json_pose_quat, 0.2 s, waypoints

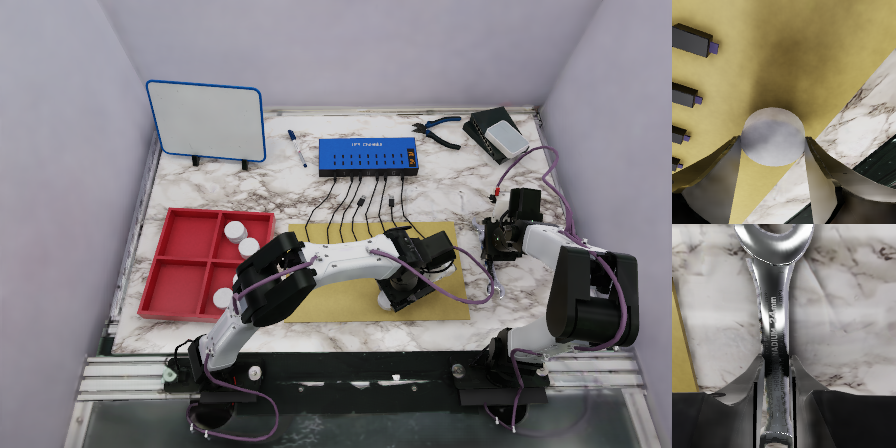R 278 -338 18, 43 2 -90, 2 -100 -1, 19. L 164 -87 40, 10 -18 -98, -89 -45 -1, 48. Camera -162 41 962, 49 0 -87, -1 -100 0
{"right": {"position": [0.278, -0.338, 0.018], "rotation": [0.009, -0.975, -0.010, -0.223], "gripper": 0.019}, "left": {"position": [0.164, -0.087, 0.040], "rotation": [0.048, 0.846, -0.523, 0.090], "gripper": 0.048}}

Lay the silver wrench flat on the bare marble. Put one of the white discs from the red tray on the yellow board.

{"right": {"position": [0.286, -0.340, 0.017], "rotation": [0.005, -0.972, -0.006, -0.233], "gripper": 0.004}, "left": {"position": [0.159, -0.086, 0.029], "rotation": [0.049, 0.843, -0.530, 0.081], "gripper": 0.036}}
